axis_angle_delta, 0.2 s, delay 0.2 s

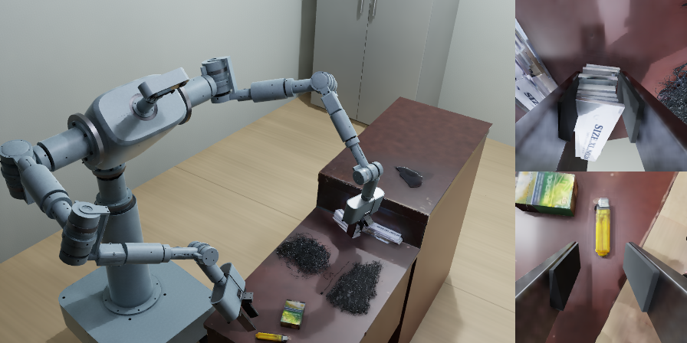R 744 -61 72, 42 28 -86, 57 -82 0, 45. L 728 510 58, -18 3 -98, -19 -98 1, 34. Base. Camera 1507 -863 1374, -56 61 -56, 74 68 0

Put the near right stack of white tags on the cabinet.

right position: 0.0 0.0 0.0; rotation: 0.26 0.69 0.68 0.1; gripper: 4.5
left position: 0.3 -0.5 15.1; rotation: 0.71 -0.11 -0.69 0.5; gripper: 2.5
base: 0.0 0.0 0.0
